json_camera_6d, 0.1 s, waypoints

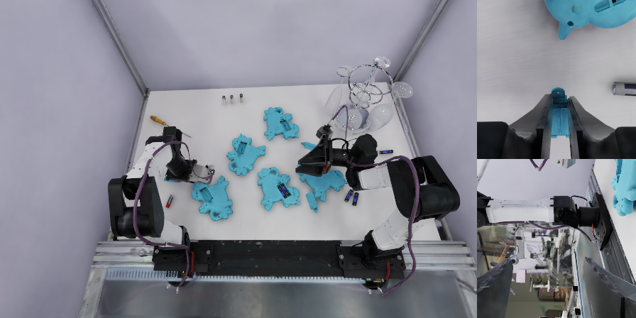R 198 17 840, -99 -8 11, 6 43 90, 57. L -211 70 978, 19 46 87, -22 88 -42, 13. Camera 934, -6 -49 -87
{"right": {"position": [0.198, 0.017, 0.840], "rotation": [0.118, -0.898, 0.424, 0.061, 0.433, 0.899], "gripper": 0.057}, "left": {"position": [-0.211, 0.070, 0.978], "rotation": [0.956, 0.109, -0.272, -0.219, 0.882, -0.416], "gripper": 0.013}}

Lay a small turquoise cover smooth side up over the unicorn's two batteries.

{"right": {"position": [0.198, 0.017, 0.840], "rotation": [0.125, -0.901, 0.415, 0.072, 0.425, 0.902], "gripper": 0.058}, "left": {"position": [-0.155, 0.034, 0.914], "rotation": [0.850, -0.439, -0.290, 0.340, 0.879, -0.333], "gripper": 0.000}}
